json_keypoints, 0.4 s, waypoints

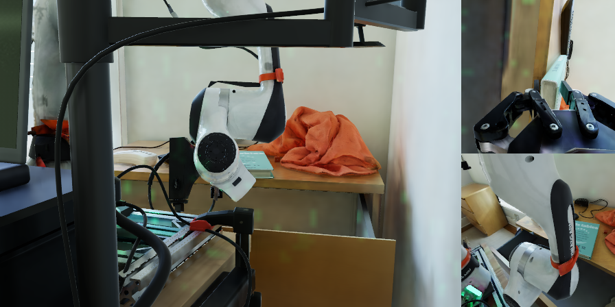R 396 -111 12, 87 36 -34, 31 13 94, 36. Camera -666 -543 280, 92 34 -19, 35 -94 1
{"arm": {"points": [292.2, -154.0, 52.4, 387.6, -114.1, -14.4, 405.1, -107.0, 37.9]}}

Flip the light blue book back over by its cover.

{"arm": {"points": [302.9, -146.2, 118.7, 400.6, -105.1, 61.5, 408.7, -103.9, 79.7]}}
